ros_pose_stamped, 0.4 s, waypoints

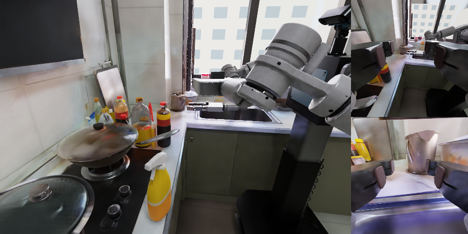R 640 -559 270, 99 -12 -5, -12 -99 -11, 101. L 559 135 620, 9 -99 -14, -100 -9 -1, 101. Camera 636 881 767, 8 -92 -38, -100 -9 0
right_pose: {position: {x: 0.6405, y: -0.5591, z: 0.2698}, orientation: {x: 0.718, y: -0.082, z: 0.691, w: 0.004}}
right_gripper: {position: 0.1010}
left_pose: {position: {x: 0.5588, y: 0.1354, z: 0.6203}, orientation: {x: 0.556, y: -0.509, z: 0.487, w: 0.441}}
left_gripper: {position: 0.1009}

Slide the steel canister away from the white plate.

right_pose: {position: {x: 0.6331, y: -0.6123, z: 0.2488}, orientation: {x: 0.736, y: -0.030, z: 0.676, w: 0.023}}
left_pose: {position: {x: 0.5568, y: 0.1325, z: 0.6138}, orientation: {x: 0.557, y: -0.510, z: 0.483, w: 0.443}}
left_gripper: {position: 0.1015}
